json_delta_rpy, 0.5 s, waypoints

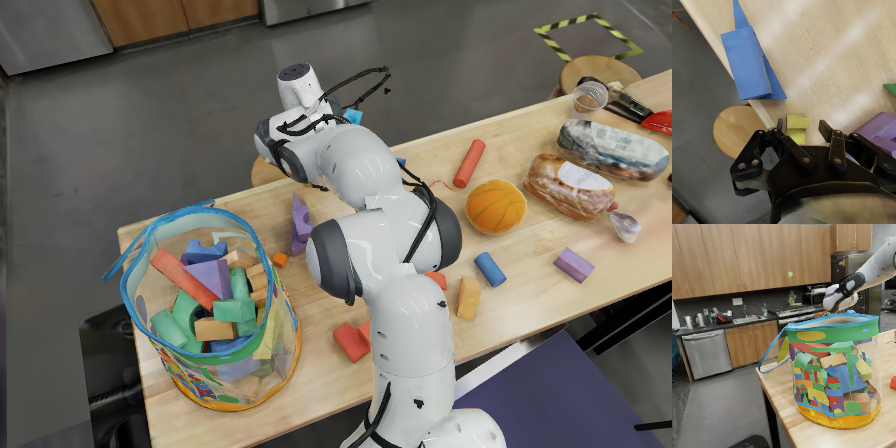R 646 -234 35, -14 -13 -98, -71 71 1, 65. Camera 3 147 1031, 44 -28 -85, -54 -84 0

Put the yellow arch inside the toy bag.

{"arm": {"position": {"x": 5.2, "y": -2.7, "z": -5.2}, "rotation": {"roll": 0.2, "pitch": -0.8, "yaw": -0.6}}}
